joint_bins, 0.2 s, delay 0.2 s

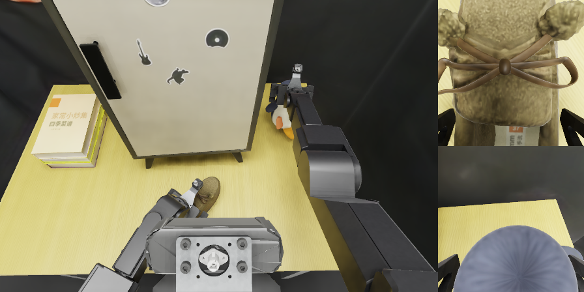R joints -55 5 0 -15 -3 -1 14, 732 -266 181, 83 -7 -56, -9 -100 0, 99. L joints 0 -10 -24 88 8 -13 -64, 324 88 45, 27 -22 -94, -59 -80 1, 99. Camera 61 -1 886, 52 -1 -85, -1 -100 1

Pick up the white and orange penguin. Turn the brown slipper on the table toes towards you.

128 128 128 128 128 128 127 114 128 128 128 128 128 128 128 111
